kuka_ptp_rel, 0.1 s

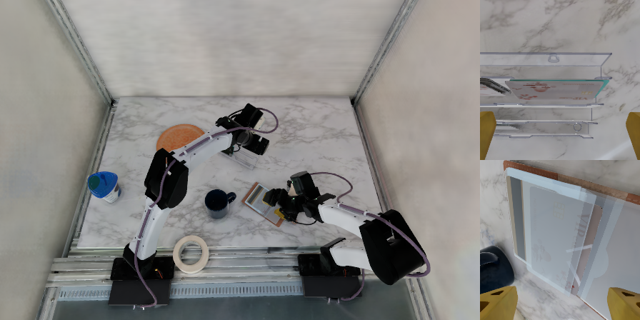R joints 26 72 21 -6 -27 58, 203 -126 36, 24 61 -76, -35 -67 -65, 63. L joints -41 129 113 -42 -5 -8, 434 -57 120, 45 -28 -85, -53 -85 1, 93. Camera -160 16 970, 51 -3 -86, -2 -100 2

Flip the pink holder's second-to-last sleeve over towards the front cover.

R: PTP_REL {A1 0.29, A2 0.54, A3 0.20, A4 0.44, A5 0.26, A6 0.24}
R: GRIP(64.0)
L: GRIP(92.8)
